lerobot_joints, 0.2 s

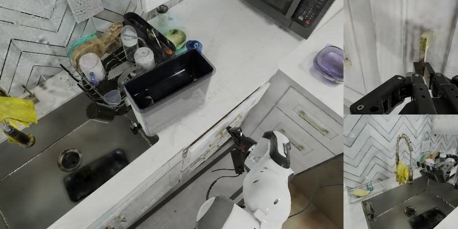R joints -35 56 8 -88 86 130 -54, 722 -214 102, 70 54 -47, 31 37 88, 11. Camera 253 -13 1118, 44 7 -89, 16 -99 0
{"j1.pos": -35.2, "j2.pos": 55.7, "j3.pos": 7.9, "j4.pos": -88.1, "j5.pos": 85.6, "j6.pos": 129.6, "j7.pos": -54.2, "grip.pos": 12}

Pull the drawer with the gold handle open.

{"j1.pos": -39.7, "j2.pos": 54.2, "j3.pos": 5.3, "j4.pos": -90.7, "j5.pos": 83.1, "j6.pos": 125.9, "j7.pos": -56.4, "grip.pos": 0}
